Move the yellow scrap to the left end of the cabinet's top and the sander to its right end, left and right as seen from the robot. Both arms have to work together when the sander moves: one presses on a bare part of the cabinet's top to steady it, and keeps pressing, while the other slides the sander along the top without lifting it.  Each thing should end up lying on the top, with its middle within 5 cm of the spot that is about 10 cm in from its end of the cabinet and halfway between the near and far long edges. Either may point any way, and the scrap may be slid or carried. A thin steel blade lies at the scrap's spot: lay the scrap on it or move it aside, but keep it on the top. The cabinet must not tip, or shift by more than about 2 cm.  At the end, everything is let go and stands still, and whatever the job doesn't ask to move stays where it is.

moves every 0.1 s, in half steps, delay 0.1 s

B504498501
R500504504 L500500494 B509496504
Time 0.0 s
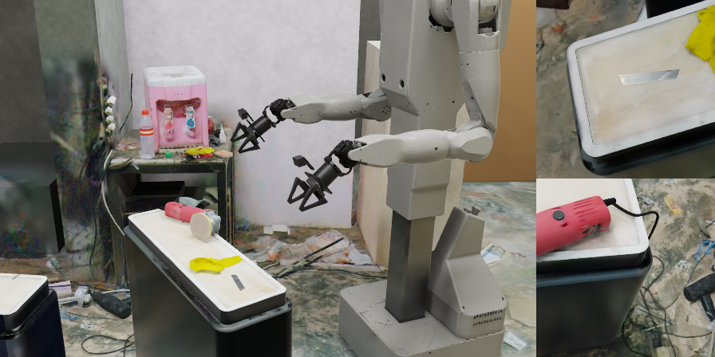C520 R471661775422559480464484592089e616633820 L522665641429562466469515594089e661633699 E500555

R500504504 L500500494 B513494506
R500502504 L500498496 B517493507
R500502504 L500498496 B518492507
R500502504 L500498496 B518492507
B518491507
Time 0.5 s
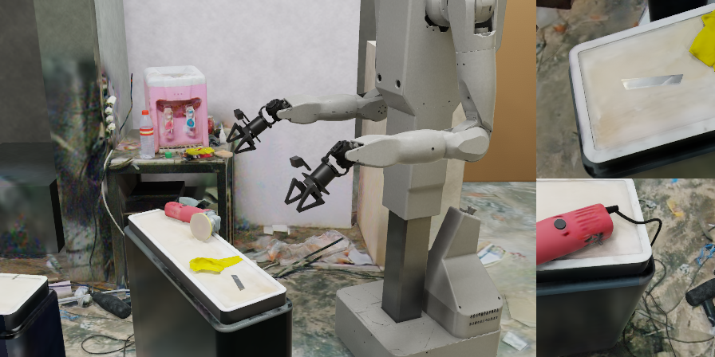C520 R466661773422559479463484592089e611633820 L520665640430562465468515593089e658633700 E500555

B518491508
B518491508
B518492508
B518492508
B518492507
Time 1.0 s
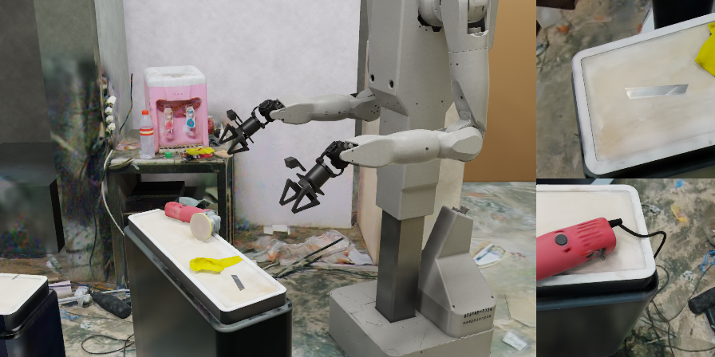C520 R460661770422559477461484591089e604633820 L516665638430562464466515593089e654633701 E500555

B518492507
B519491507
B519491507
B519491507
B518491508
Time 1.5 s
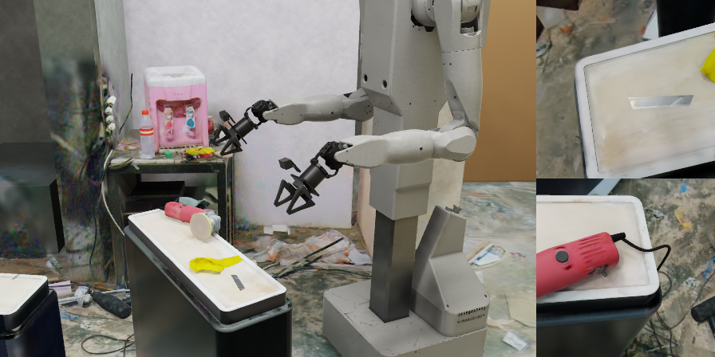C520 R454661766423559476460484590089e597633819 L512665636431562463464515592089e649633701 E500555

B518492508
B518492507
B518492507
B518491507
B518491507
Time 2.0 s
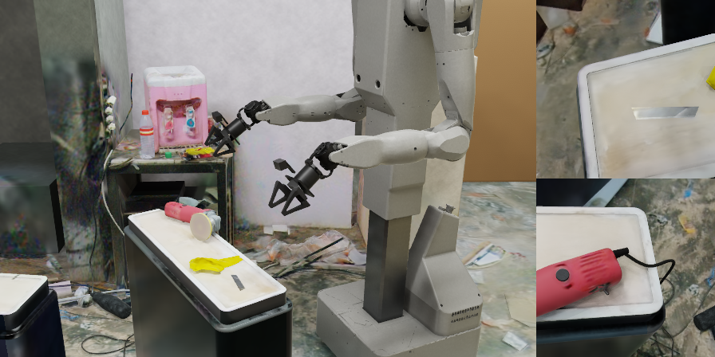C520 R447661763423559474458484589089e589633819 L508665633432562461462515591089e643633702 E500555

B518491508
B518492508
B518492508
B518492507
B518491507
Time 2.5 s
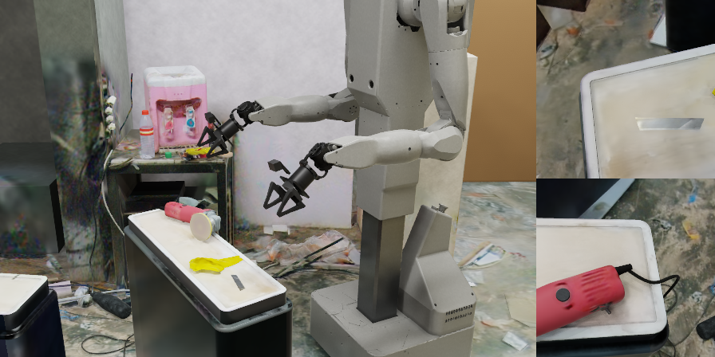C520 R441661760424559473456484588089e582633818 L505665631433562460460515590089e639633702 E500555

B518491507
B518491507
B518491508
B518492508
B518492508
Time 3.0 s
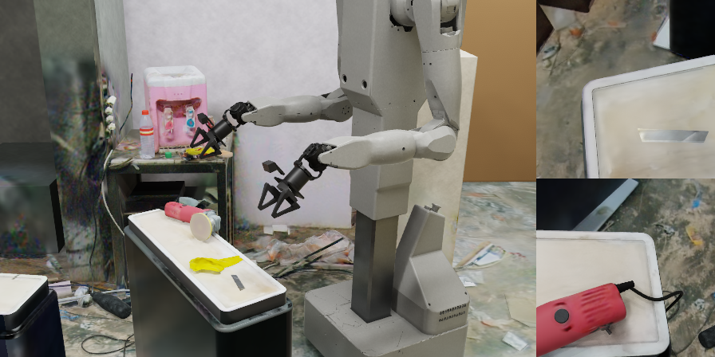C520 R435661756425559471454484588089e575633817 L501665629433562459459515590089e633633702 E500555

B518492507
B518491507
B519491507
B519491507
B519491508
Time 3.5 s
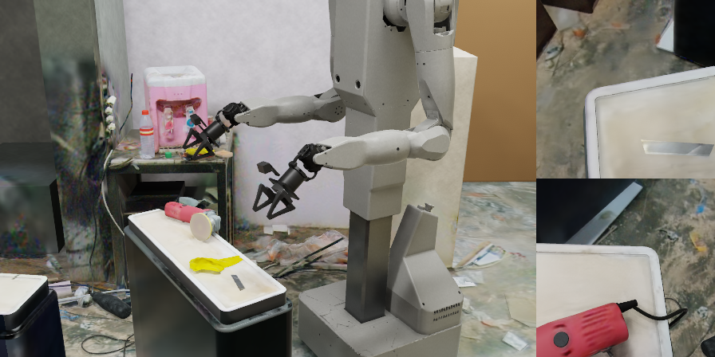C520 R429661752425559470453484587089e568633816 L498665627434562457457515589089e628633703 E500555

B518492508
B518492508
B518492507
B518491507
B518491507
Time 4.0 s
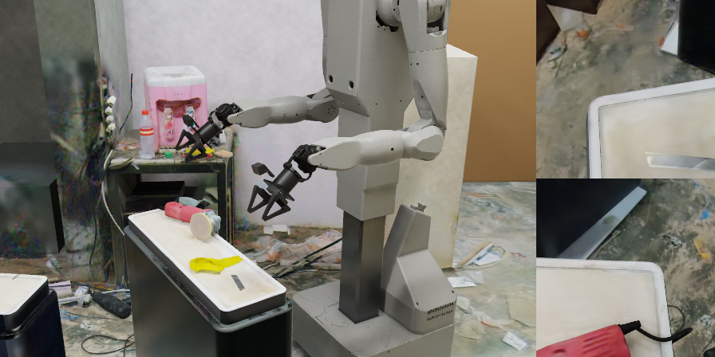C520 R423661748426559468451484586089e560633815 L494665624435562456455515588089e623633703 E500555

B518491507
B518491507
B518492508
B518492508
B518492507
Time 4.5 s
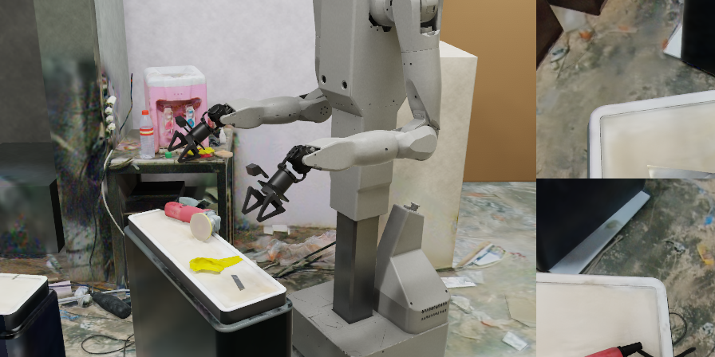C520 R417661745426559467449484585089e553633814 L491665622436562455453515587089e618633703 E500555

B518491507
B518491507
B518491507
B518491508
B518491508
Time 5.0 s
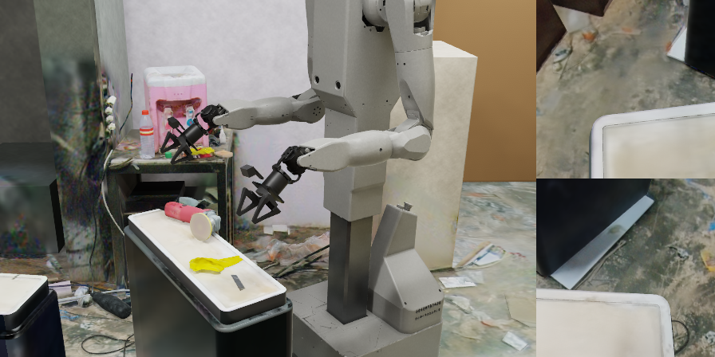C520 R411661741427559465448484584089e546633813 L487665619437562454452515586089e613633703 E500555

B518492508
B518492507
B518492507
B518491507
B513493505
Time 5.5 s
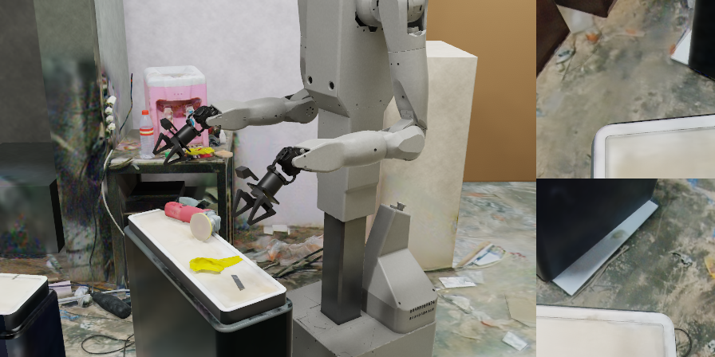C520 R406661736428559464446484583089e539633811 L484665616438562452450515585089e609633702 E500555

B509495503
B505497501
hold
hold
hold
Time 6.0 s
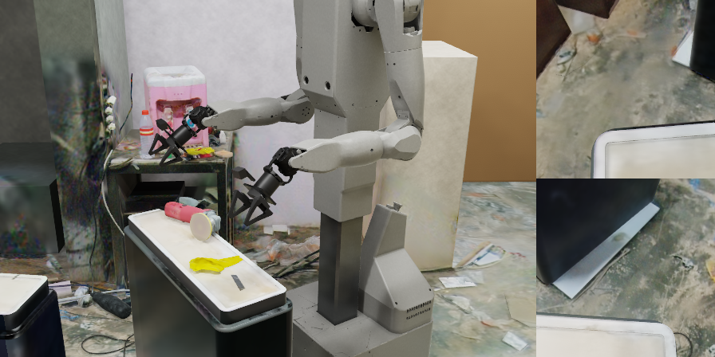C520 R403661735428559463445484582089e535633811 L482665615438562452449515585089e606633702 E500555

hold
R504504500503492499500 L500504504
R508510498508482498500 L499506509504500498500
R509514504513476499500 L500508514
R508516510513476499500 L499508516505498496500
R510516511513476499500 L498510518507498497500
R513518509514472500500 L497512519507498497500
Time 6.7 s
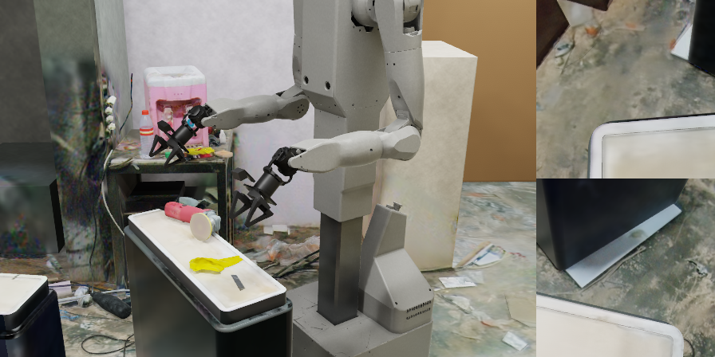C520 R406662733436562455432481571089e529631820 L482666617440565453449514585089e605633703 E500555

R515522507516470498500 L497512519507500497500
R511520509516470498500 L498512522505500496500
R508518510516468501500 L498512522507498497500
R507512504516466501500 L498514522507498497500
R507514507516466501500 L498516525508498495500
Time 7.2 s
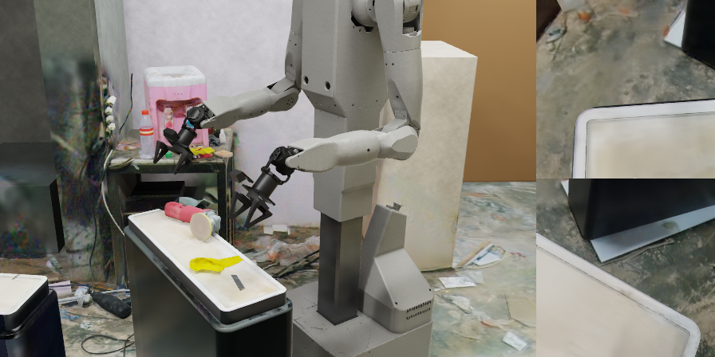C520 R412668733451570447415476547089e519626834 L482669621442568455449512585089e604633705 E500555

R505514508516466501500 L499516523508500495500
R507516507517464499500 L498514525508500495500
R507516507517464499500 L497514527508498495500
R503514507516464501500 L497516527508498495500
R503512507516464501500 L496516528507498497500
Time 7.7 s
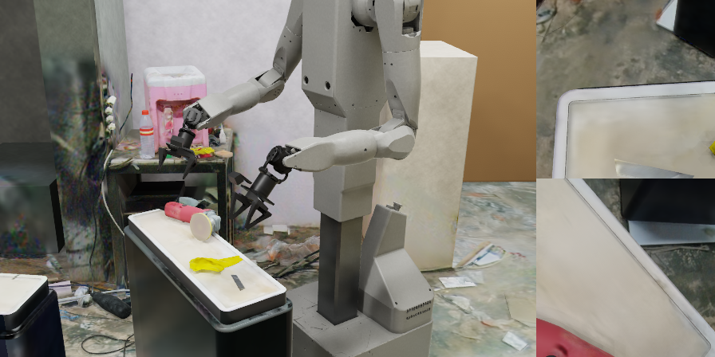C520 R417674733470578445405474514089e505619843 L482672626445573459448509585089e602634708 E500555

R507514504517464499500 L497514527507500497460
R507514504516464501500 L500518526508500495460
R503512502516464501500 L500518526509498494460
R505512503516464498500 L500518526508498495460
R503512502514464500500 L497516527509498497461e496500507
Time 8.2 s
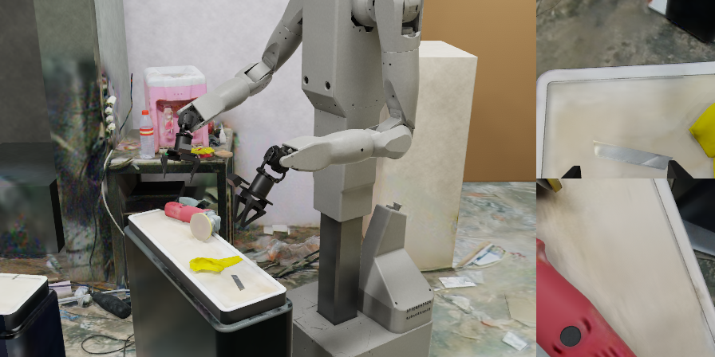C520 R423680733490586450405477478089e493612845 L481675631448577462448507585032e600634711 E500555

R502510501514466500500 L498516525508500495476e499500502
R504512500514466500500 L499516523506500494500
R506512499514466500500 L499514521506498494500
R506512499514468500500 L499514521505498496500
R506512499513470499500 L498514522507498497500
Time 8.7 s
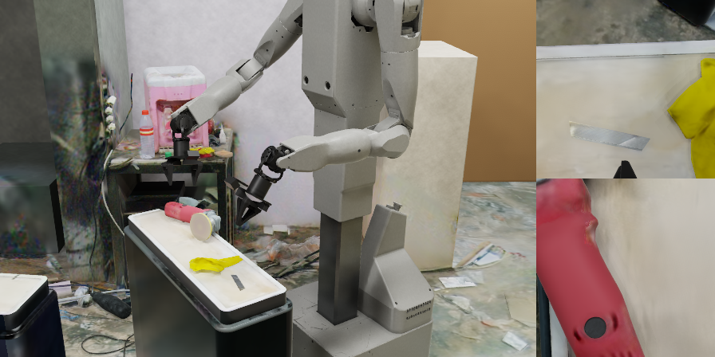C520 R427685734506592461417483447089e484608841 L481678637451581466447504585000e600634713 E500555

R504510498510470499500 L500512519507500497500e541498422
R504508498510474499500 L500512519508500495500e545498408
R502504494507484500500 L507510504503502495500e541496415
R503504492504486500500 L515506481499498494500e524496441
R507508497506482499500 L508504488499498494500
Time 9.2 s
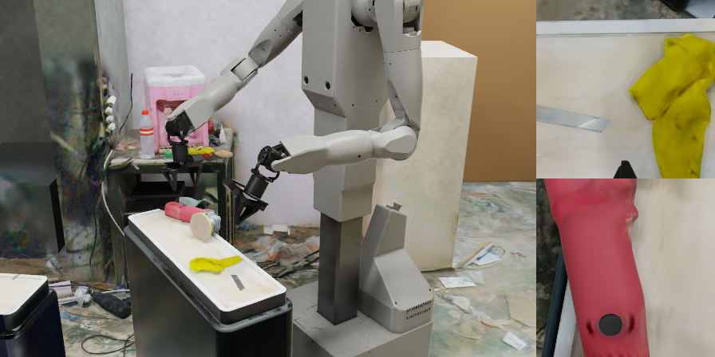C520 R429688734514595472429489430089e479606837 L480681644453584471447499585000e604633705 E500555

R507508500508484498500 L501504503
R505506496507484500500 L494506517504502498500
R504506493507480500500 L497508512e505498482
R503504495506486499500 L498504506
R499500494 L502502494
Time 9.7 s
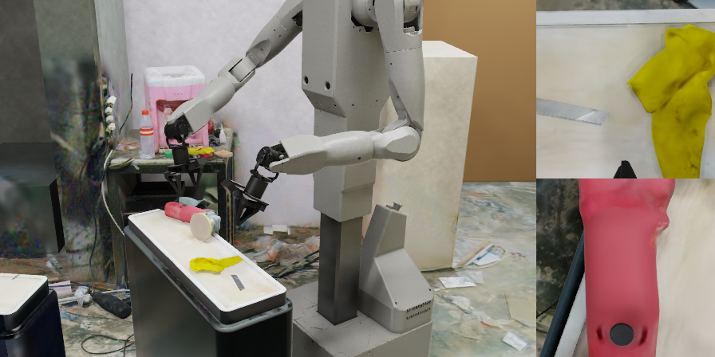C520 R431690735518596481441495420089e477606833 L480683647455585473447499585000e605633701 E500555

R499498497 L503500492
hold
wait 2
L502528497496498509500
L505554496491498518500
L517580496485500519500
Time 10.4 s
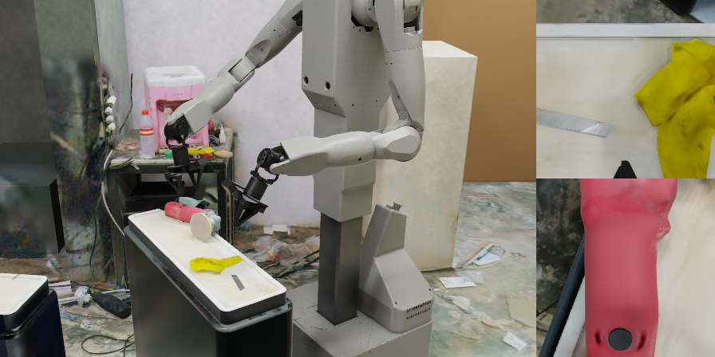C520 R432690734519596482442496419089e477606832 L478683644450581469445498584000e606633700 E500555

L524592504486500517500e542496494
L519576503489500514500
R509514489 L516568498489500514500
R519526481497502501500 L508570498487500520500
R523526479 L507558500489500517500
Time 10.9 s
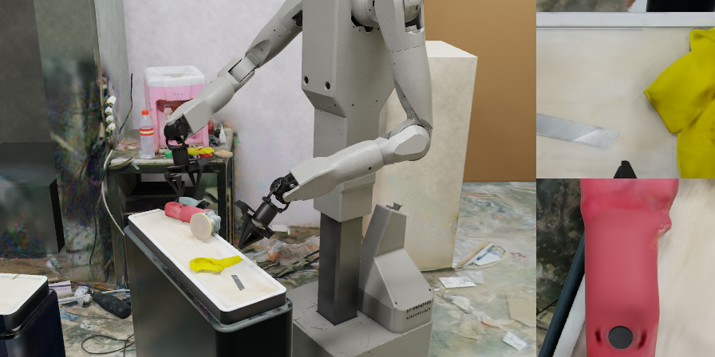C520 R431691734518597482441496419089e477606831 L481702644438568460445499584000e613632699 E500555

R530536479 L512562500492500509500
R531548482 L504558505493502510500
R522550488 L500546504497502505500
R516546494 L501538503
R507540497 L494522506
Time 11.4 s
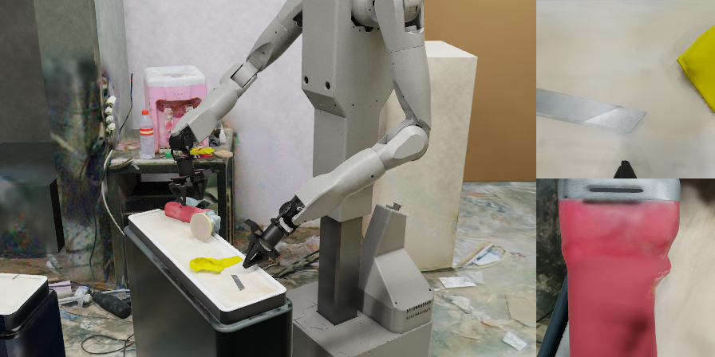C520 R436700730518596480441495419089e480610827 L485716642434560456445501583000e612632699 E500555

R504538498 L491516506
R503536499 L495514508
R506536499 L501518510
R506522494 L501512510
R506520494 L501510510
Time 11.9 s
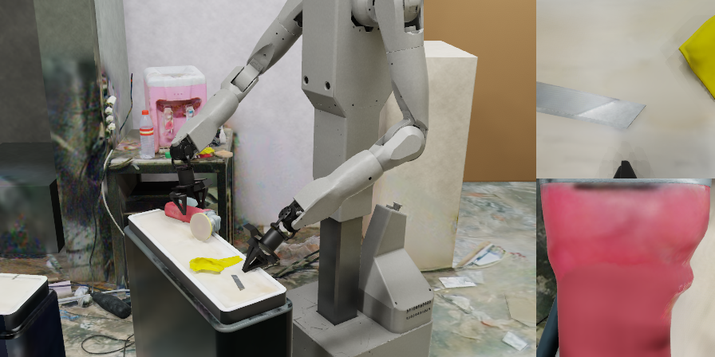C520 R436708730518596481441495420089e481612823 L484719642433559455445500583000e609633699 E500555

R504520498 L504514512
R503520499 L506516513
R504518498 L507518514
R505516496 L510518514
R503516495 L512520515
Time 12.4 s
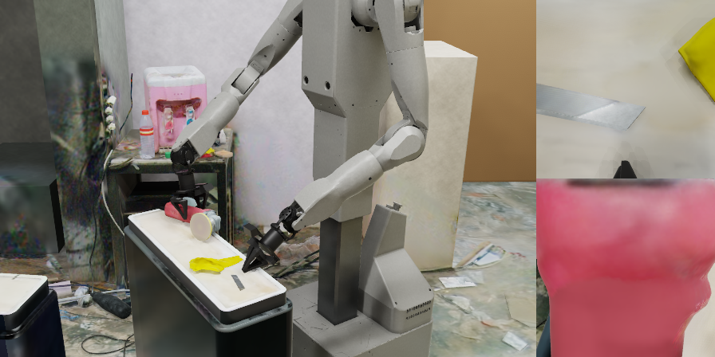C520 R436713730518596481441495419089e482613821 L484719642432558455444500583000e609633699 E500555

R503510495 L514522516
R502504497 L515526517
L515526517
L515524517
L515524517505500496500
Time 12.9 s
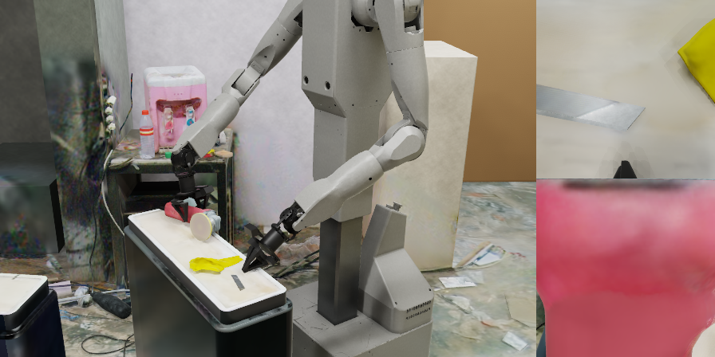C520 R437714730519596481441495419089e483614820 L484719642431557454445500583000e609633700 E500555

L515524517505500496500
L515524517503500495500
L515524517503502495500
L514522516503502495500
L514522516503502495500
L514522516503502495500
L514522516503502495500
L514524516503502495500
L514522516503502495500
L514522516504502493500
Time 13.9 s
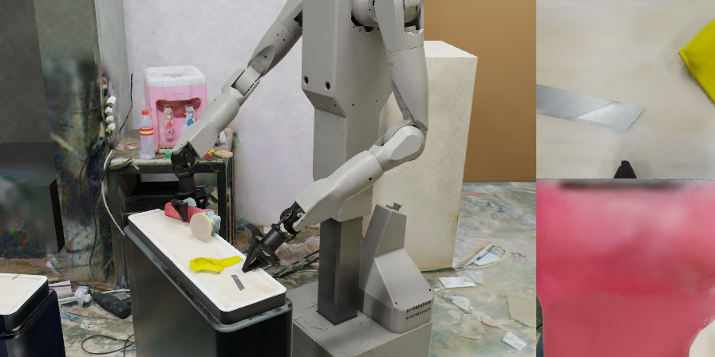C520 R436714730518596480441495419089e483614820 L484719642431556454444500583000e609633700 E500555

L514522516504502493500
L514524516504502493500
L514524516504502493500
L514522516503502495500
R498500499500500500494 L514522516503502495500
R498500499500500500494 L514524516504502493500
R500500500500500500488 L514522516504502493500
R501500498500500500488 L514522516503502495500
R500500500500500500488 L514522516503502495500
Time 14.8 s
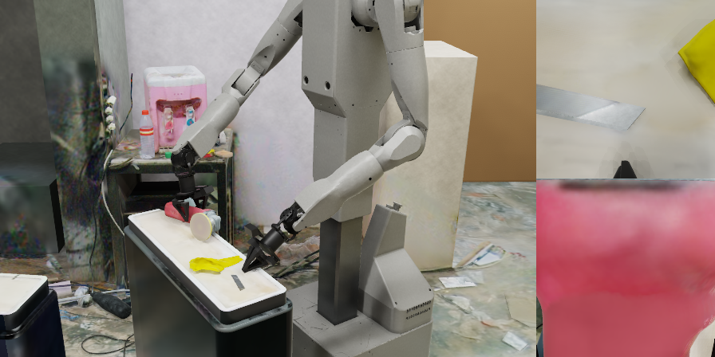C520 R436714730518596480441495419076e483614820 L484719642431556454444500583000e609633700 E500555

R500500500500500500488 L514524516504502493500
R500500500500500500488 L514522516504502493500
R500500500500500500488 L514522516503502495500
R498500499500500500488 L514524516503502495500
R500500500500500500494 L514522516503502495500
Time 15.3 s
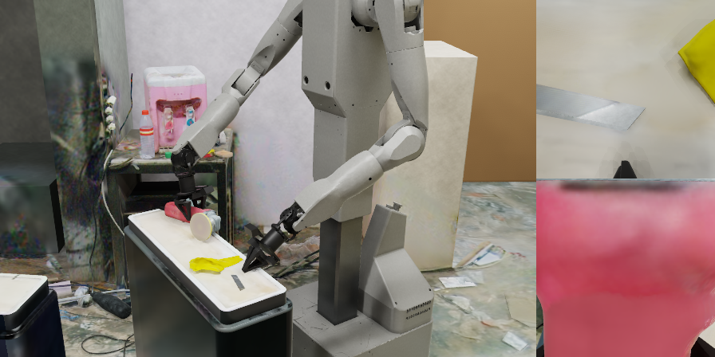C520 R437714730518596481441495419060e483614820 L484719642431556454444500583000e609633700 E500555

R500500500500500500494 L514522516506502494500
R494498501500500500494 L514522516506502494500
R490496505500500500504 L514524516504502493500
R484494506 L514524516503502495500
R481494507 L514522516503502495500
R483496508 L514522516504502493500
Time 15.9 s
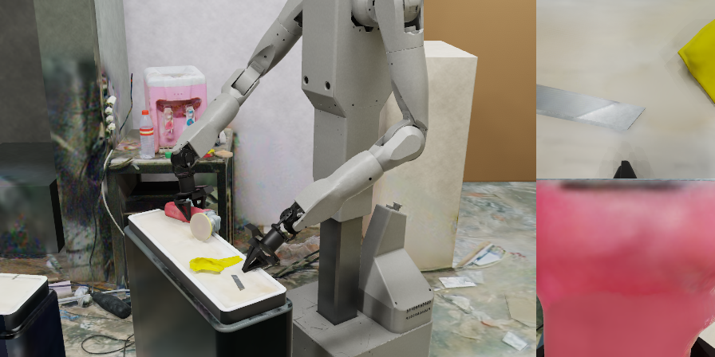C520 R437714730519596480441495419060e482613820 L484719642431556454444500583000e609633700 E500555

R484496506 L514522516504502493500
R484496506 L514524516504502493500
R484496506 L514522516505502496500
R484496506 L514522516505502496500
R485496505 L514522516504502493500
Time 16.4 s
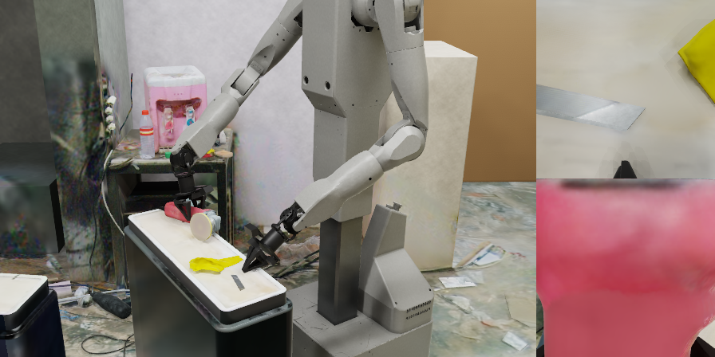C520 R437714730520596480441496419060e482613820 L484719642431556454444500583000e609633700 E500555

R488496504 L514522516504500493500
R488496504 L515524514503500495500
R489496502 L515522514503500495500
R491496503 L515522514503500495500
R492496502 L515522514503502495500
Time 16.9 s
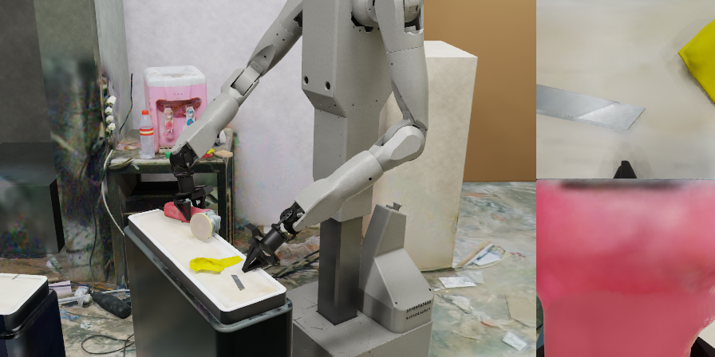C520 R436714730520596481442496418060e482613819 L484719642431556454444500583000e609633700 E500555

R493498503 L515522514503502495500
R492496502 L515522514503500495500
R494498501 L515522514503500495500
R494498501 L515522514504500493500
L515522514504502493500
L515522514503502495500
